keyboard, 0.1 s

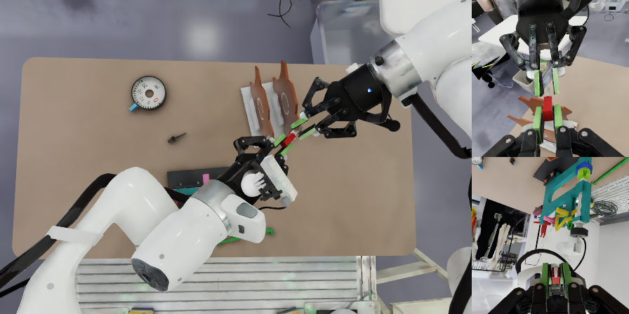R 171 654 111, -71 55 -44, 61 16 -77, 15. L 131 652 80, 66 43 62, 61 16 -77, 11. Camera 1020, 6 99 8, 100 -6 0

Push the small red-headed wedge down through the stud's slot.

R> d8 r6 w4 L> a5 f1 s3 k1 q1 j1 x11
